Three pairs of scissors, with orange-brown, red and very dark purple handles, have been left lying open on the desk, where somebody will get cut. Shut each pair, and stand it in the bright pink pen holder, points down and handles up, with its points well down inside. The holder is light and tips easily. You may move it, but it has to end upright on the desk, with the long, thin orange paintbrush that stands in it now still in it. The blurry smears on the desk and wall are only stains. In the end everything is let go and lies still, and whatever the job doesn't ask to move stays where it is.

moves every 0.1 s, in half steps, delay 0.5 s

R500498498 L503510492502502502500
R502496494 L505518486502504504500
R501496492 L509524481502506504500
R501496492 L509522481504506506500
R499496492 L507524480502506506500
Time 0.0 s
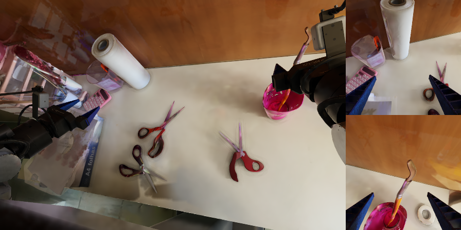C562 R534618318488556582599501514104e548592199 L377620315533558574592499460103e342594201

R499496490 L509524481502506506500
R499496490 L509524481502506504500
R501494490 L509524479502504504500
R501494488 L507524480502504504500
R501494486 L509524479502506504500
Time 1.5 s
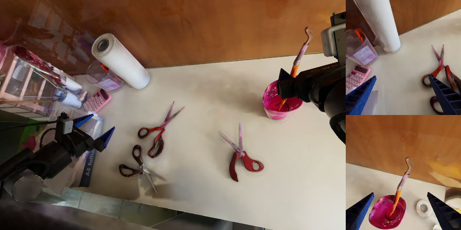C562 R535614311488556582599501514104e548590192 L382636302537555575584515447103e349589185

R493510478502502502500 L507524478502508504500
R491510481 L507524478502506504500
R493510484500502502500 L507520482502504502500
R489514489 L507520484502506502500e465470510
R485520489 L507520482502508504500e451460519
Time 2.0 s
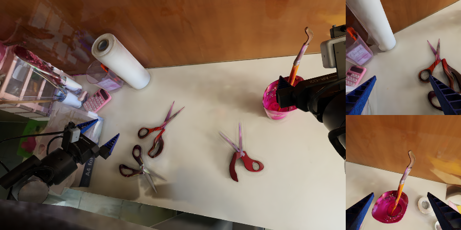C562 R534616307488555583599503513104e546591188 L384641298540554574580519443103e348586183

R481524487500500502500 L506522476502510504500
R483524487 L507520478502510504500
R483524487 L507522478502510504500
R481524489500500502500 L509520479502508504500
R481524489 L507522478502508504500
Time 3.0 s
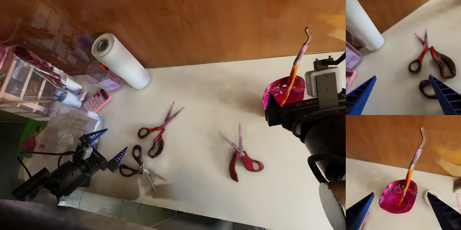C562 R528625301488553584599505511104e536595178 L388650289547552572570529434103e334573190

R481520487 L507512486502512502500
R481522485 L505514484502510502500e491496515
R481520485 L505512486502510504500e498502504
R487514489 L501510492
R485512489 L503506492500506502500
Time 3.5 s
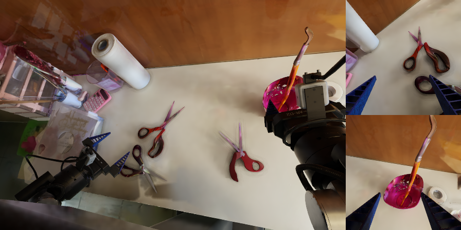C562 R524629298488553584599505511079e532596175 L389652286551551569564532430103e329570195

R483514487498502500500 L503506490500510500500
R479518483 L503506490500512502500
R479516483 L503508490502510502500e491494523
R481518483 L505506488502510502500
R481518483 L503508488500510502500
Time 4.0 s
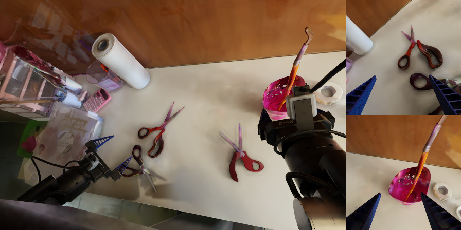C562 R521633296488553584599505511079e527597172 L390655282555551566558534426103e326567201

R479518483 L505508490500510502500
R485512489 L504506494500508502500
R487512489498500498500 L502502494500508500500
R485514485 L502502494500510500500
R479516481 L503506492498510502500
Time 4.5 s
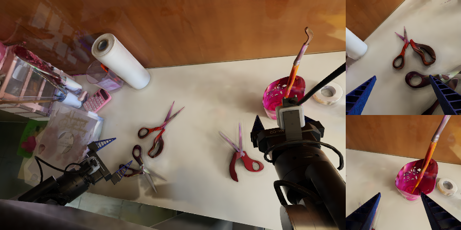C562 R516638291489554584599505510079e521597168 L392656279561552561550535421103e323565207

R479516481 L503504492500510502500
R479516481 L503504490500510502500
R481518481498500500500 L501506490498510502500
R481518481 L503504492498512502500
R487512489 L502502496500508502500
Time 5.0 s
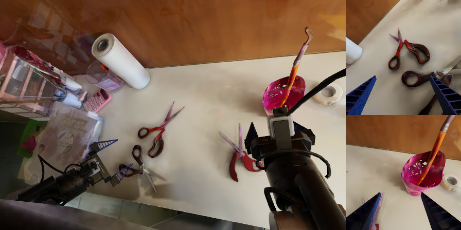C562 R512641288490554583599504510079e516596165 L392657278564552556544535417103e321563213

R487512487498500500500 L502502496500506500500
R485516485 L502502494498508500500
R481518481496500500500 L502502494498510502500
R483520479 L502502494498512502500
R481518481e495488488 L502502494498512502500
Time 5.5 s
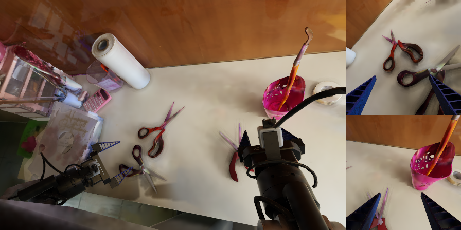C562 R508645284490555583599504510079e511595161 L393658275568554549535535413103e320561219

R481518481498498498500e497488488 L502502496498510502500
R479518479 L504502494498510502500
R487512487 L502502496498506502500
R489514487496500500500 L500502496498506500500
R487516485 L500502494498510500500
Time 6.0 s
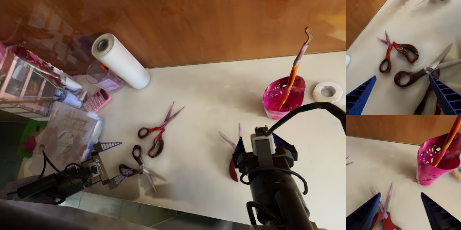C562 R504648281490556582599503510079e508593159 L394659274572555543528534410103e320560223

R481520481 L500502496498512502500
R481522479498500498500 L502502496496510502500
R483520479 L502502496496510502500
R483520481496500500500e500492494 L500502496498510504500
R483520481e502492494 L500502496498510504500
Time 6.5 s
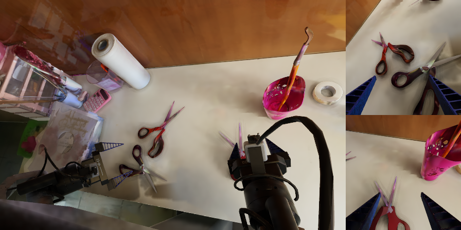C562 R500652277490557581599503511079e506591157 L394659272574557536521532408103e319558228

R485512489 L500502496498506502500
R489518489496500498500 L500500498498506502500
R489522489 L500502496496508502500
R487526485e500498498 L500502498496510502500
R489526487496500500500e504498500 L500502496496510502500
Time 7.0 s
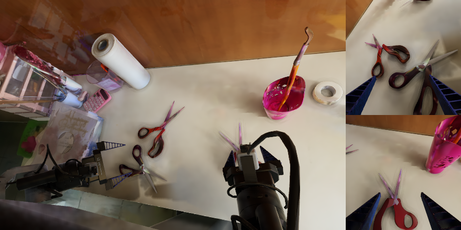C562 R496656273490559580599502511079e502589155 L395659271576559528512530405103e320556234

R487524487 L500500498498510502500
R489518491498500498500 L500500498498508502500
R489518491 L500502498498506502500
R491518491 L500502498498506502500
R493516492e508500501 L498502500498506502500
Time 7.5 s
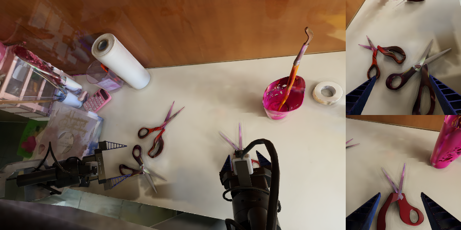C562 R494662270491561579599501511079e501589155 L395660270577561520504527404103e320555238

R496508494e512500501 L500504496494518506500
R496502498 L501504490489528509500
L500500498494518506500
L498504500494518506500
L499508492491524509500
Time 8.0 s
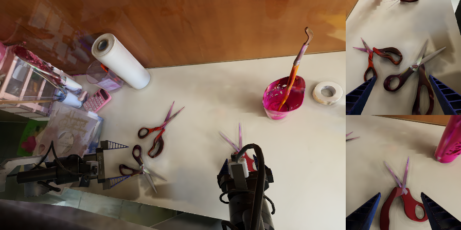C562 R492666268492561578599500510079e499589155 L395660269577562514498525403103e321554242

L502504500494520506500
L502506498494518506500
L502508496492518507500
L504508498492518507500
Re514502503 L500508498494514506500
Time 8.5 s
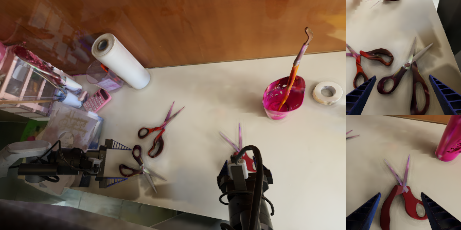C562 R491666268492562578599500511079e501589155 L395661266573568493477515404103e324552250

Re514502503 L500508500496512504500
L500508500494512504500
L500508500494512506500
L500510502496512506500
L500510500496512504500
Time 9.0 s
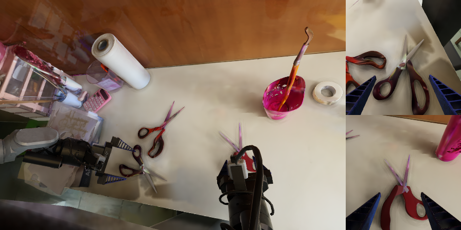C562 R492666268492562578599500510079e501589155 L396663265567571478462507408103e327553258

L500508500496510504500
L500504500
Le496506494
Le495506490
hold
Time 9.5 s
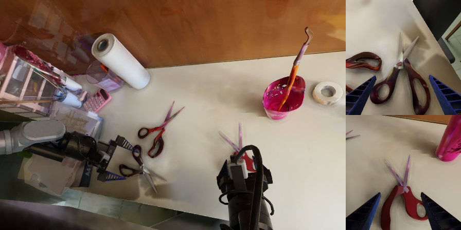C562 R491666268491562578599500511079e502589155 L396665265560573467452501412103e330555263

hold
hold
hold
L500504500
L500508500
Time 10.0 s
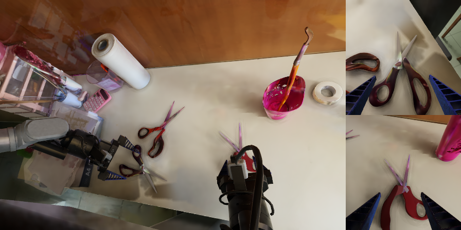C562 R491666268491561578599500511079e503589155 L396666265559573466450500413103e331556264

L502510500
L504510500
L504510500
L504510500
L504510500
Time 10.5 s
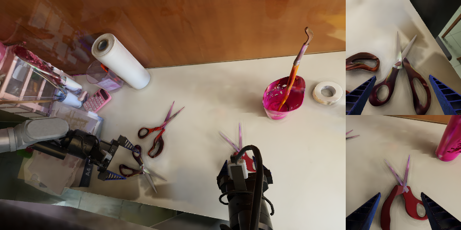C562 R491666268491561578599500511079e503589155 L396666265559573466451500413103e331556264

L502510498
L502510498
L504510500
L504510502
L502510502
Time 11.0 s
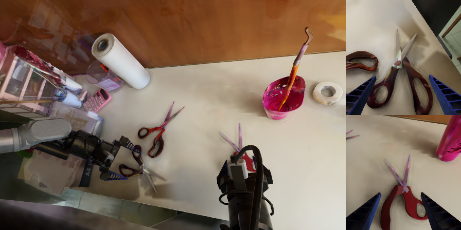C562 R491666268491561578599500511079e503589155 L396669264559573466450500413103e332559264

L502510500
L502508500
L502508500
L502510500
L504510500
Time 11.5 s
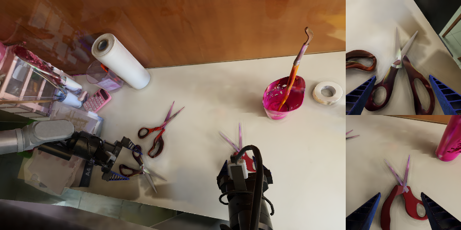C562 R491666268491561578599500511079e503589155 L396671264559573466450500413103e332560265

L502508500
L502508500
L502508500
L504506500
L500500500
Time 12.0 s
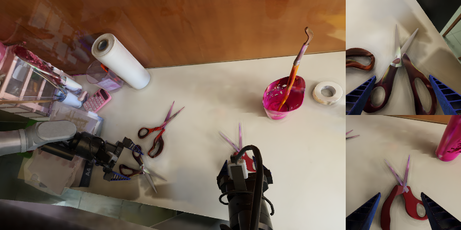C562 R491666268491561578599500511079e503589155 L396674264559573466450500413103e333562265

hold
hold
hold
L500500500500500500460
L500500500500500500460
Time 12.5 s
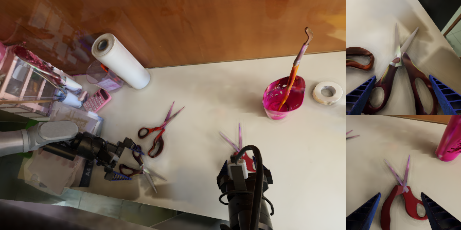C562 R491666268491561578599500511079e503589155 L396674265559573466450500413103e333563265

L500502500500500500460
L500502500500500500460
L500502500500500500460
L500502500500500500460
L500500500500500500460
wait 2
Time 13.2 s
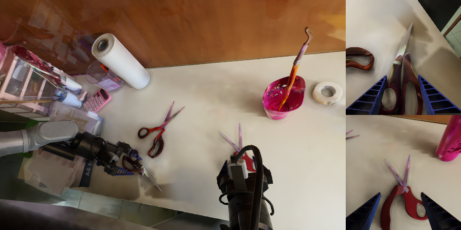C562 R491666268491561578599500511079e503589155 L396674264559573466450500413061e333563265

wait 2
L500482500
L500462500
L511440507516508497490
L523430511530516494490
L539424513534518492490
L547426517533518490490
L554428523533518490490
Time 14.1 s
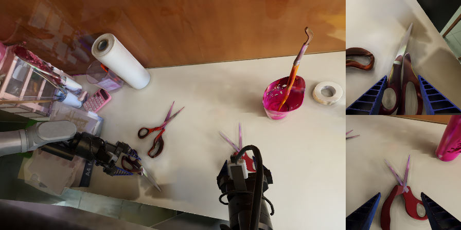C562 R491666268491561578599500511079e503589155 L396671265559573466451500413061e332559264

L556432524531518490490
L560434526531518488490
L562436526533518488490
L564436526533520488490
L566438526531520488490
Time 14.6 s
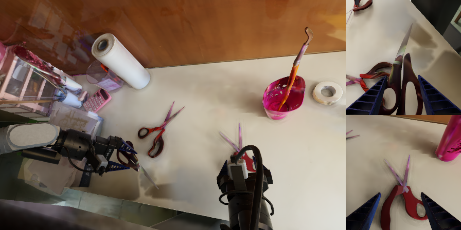C562 R491666268491561578599500511079e503589155 L404654270559578481440527425061e328546260

L566440528531520488490
L568442526531522488490e507502512
L570446526531522488490e509508517
L572448525531522488490
L572450523529524488490
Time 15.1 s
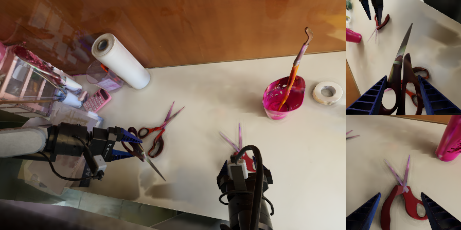C562 R491666268491561578599500511079e503589155 L421636278566575494433555451061e329540261

L572450523529524488490
L553464519523518490490
L535476512516510495490
L527484510512508497490
L526484506510510495490
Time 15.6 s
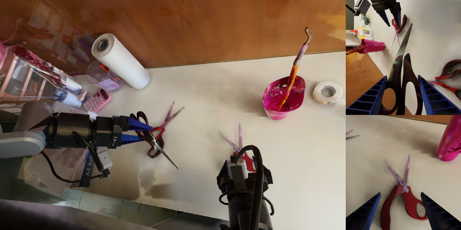C562 R491666268491561578599500511079e503589155 L436625284572570500432570479061e332540265

L527484508512510495490
L523486509510508497490
L524486506510508497490
L525486508510508497490
L527486508510510497490
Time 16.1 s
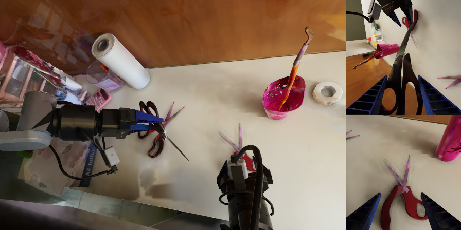C562 R491666268491561578599500511079e503589155 L446618288576565502435576499061e336542270

L527484508512510497490
L527484508512510497490e509514511
L520488507508508497490e507514508
L520490507508506497490
L524490506510508497490
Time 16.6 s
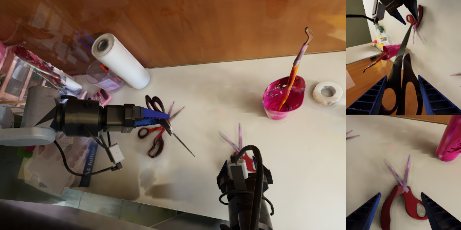C562 R491666268491561578599500511079e503589155 L452616290577563502437577509061e338543273

L528488504512510497490
L528486506512510497490
L529486508512510497490
L518490507508506497490
L520490505508506497490
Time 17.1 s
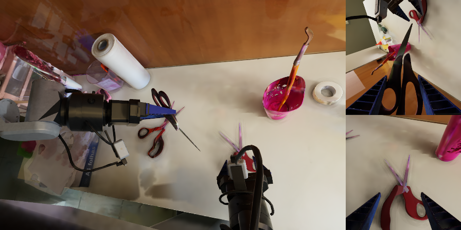C562 R491666268491561578599500511079e503589155 L457613291579561502440577521061e341545276

L524488504512510497490
L528486506514512497490
L529488508512510497490
L528490506512510497490
L528490504512510497490
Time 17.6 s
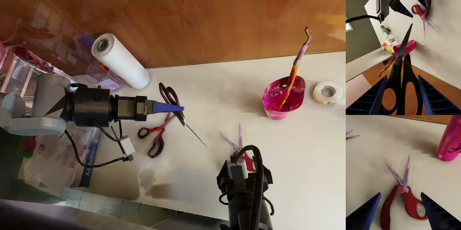C562 R491666268491561578599500511079e503589155 L463611293580559501443576532061e345545279

L528492504512510499490
L528492504512510499490
L528492506512510499490
L524492504512510497490
L526492504512510497490
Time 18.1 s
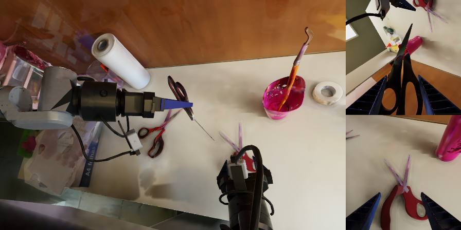C562 R491666268491561578599500511079e503589155 L470608295582557500449573546061e350546283

L526494504512510499490
L530492504514512499490
L528492504514512499490e523508511
L524494504510508499490e517512509
L524494504510508497490
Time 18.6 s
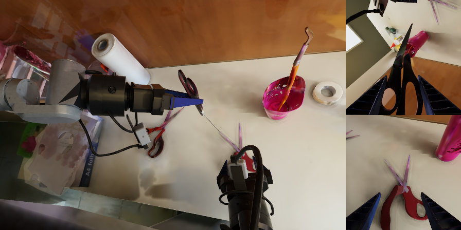C562 R491666268491561578599500511079e503589155 L477606296583556499455568558061e355546286

L528494504514510497490
L530492504514510499490
L530494504514512499490
L520496503510508499490
L520498503510508499490
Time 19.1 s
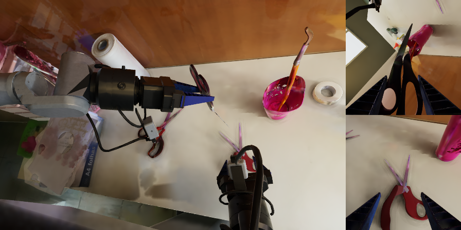C562 R491666268491561578599500511079e503589155 L484604297584555498462560570061e361546289

L526498502514510499490
L530496504516510499490
L530494504516512499490
L520496501510508499490
L520496503510506497490
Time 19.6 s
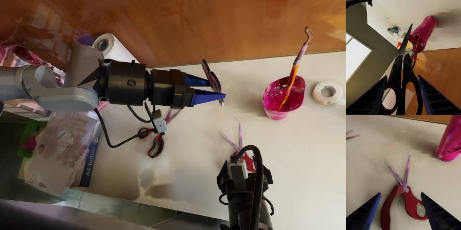C562 R491666268491561578599500511079e503589155 L490603298584554496469553579061e367547291

L524498502514510499490
L526498502514510499490
L522498503512508499490
L518500501510508499490
L518500501510506499490
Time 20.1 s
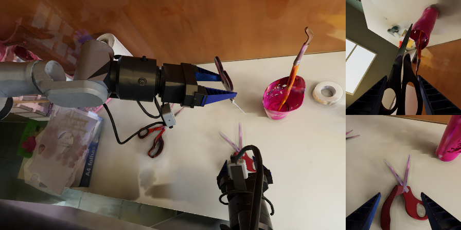C562 R491666268491561578599500511079e503589155 L497603299584554496477542588061e372549293

L516500501510506497490
L516500499510508499490e512514501
L514502501508506499490
L514500501508506497490
L512500501506504500490
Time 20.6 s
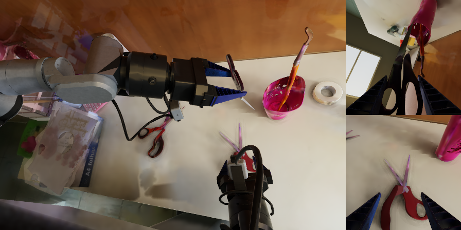C562 R491666268491561578599500511079e503589155 L501603300584554496483534593061e376550293

L512500499506504500490
L510500499506504500490
L508502499506504500490
L508504499508506499490
L510504499508506499490
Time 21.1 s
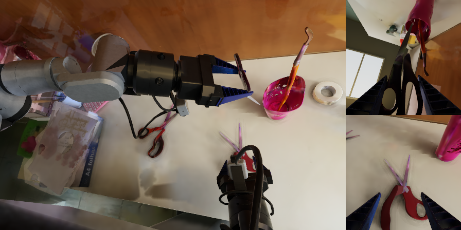C562 R491666268491561578599500511079e503589155 L504603300585553496488526596061e379553294

L510504499508506499490
L508504499508506499490
L508506499508506497490
L508506499508506497490
L508504497506504500490
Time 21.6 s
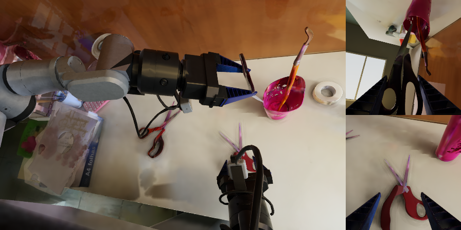C562 R491666268491561578599500511079e503589155 L506604300585553496493520598061e381555294

L506500498
hold
hold
hold
hold
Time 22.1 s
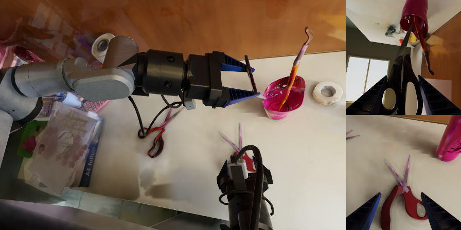C562 R491666268491561578599500511079e503589155 L508606300585552495498512599061e383557294

hold
L510508503
L518514505
L520518505
L514522507
L508526505
L506528504
L506528504
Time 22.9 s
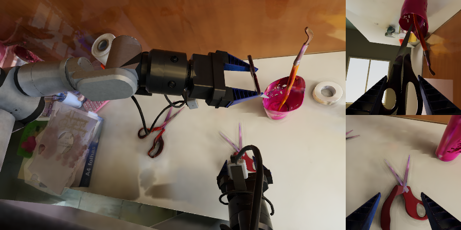C562 R491666268491561578599500511079e503589155 L511607301585553495498511599061e385559293

L506526504
L504516504
L504516502
L506522504
L506528502
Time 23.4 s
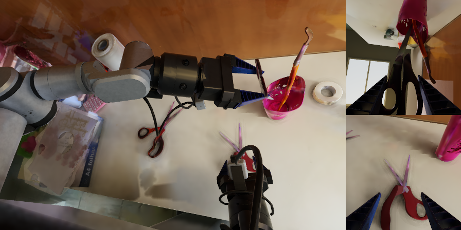C562 R491666268491561578599500511079e503589155 L513614302585553495499511599061e388563293

L506528504
L506528504
L504516504
L504516502
L506520504
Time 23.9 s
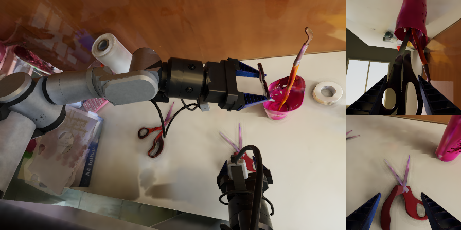C562 R491666268491561578599500511079e503589155 L515620302585553495498511599061e391569291

L504524502
L504520504
L504518502
L504518502
L502516504
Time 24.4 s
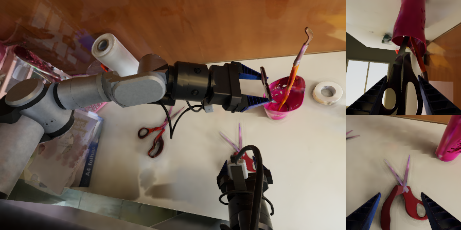C562 R491666268491561578599500511079e503589155 L516625303585553495499511599061e393573290

L502508502
L502506502
L502508500
L502512500
L502510500
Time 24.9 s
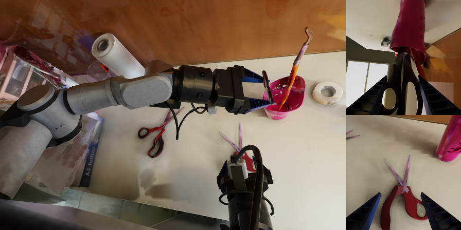C562 R491666268491561578599500511079e503589155 L517630304585553495498511599061e395577287

L502510502
L502508502
L502508500
L502508500
L502510500
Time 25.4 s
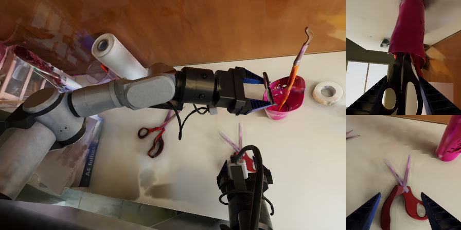C562 R491666268491561578599500511079e503589155 L518632304585553495498511599061e396580286

L502508502
L502508502
L502508502
L502510500
L500508500
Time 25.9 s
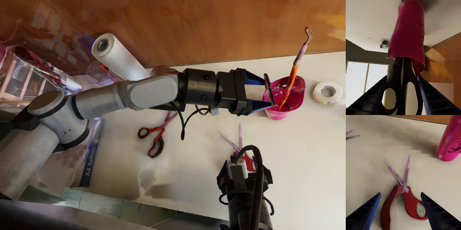C562 R491666268491561578599500511079e503589155 L519635304585553496498511599061e397581285

L500502500500498500536
L500500500500498500536
L500500498500500500530
L498500500500500500510
hold
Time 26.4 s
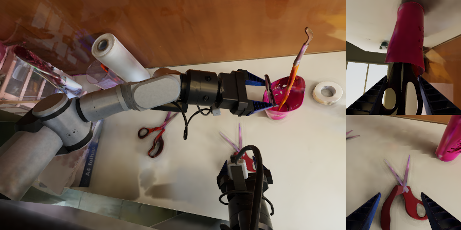C562 R491666268491561578599500511079e503589155 L519637304585553495498511599061e398583284

hold
hold
hold
hold
hold
